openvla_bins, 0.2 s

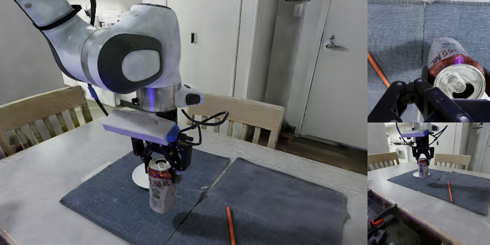R -49 119 563, 0 90 43, -87 -21 44, 65. Camera 487, 0 -90 -43

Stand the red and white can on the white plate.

123 119 150 128 100 115 198
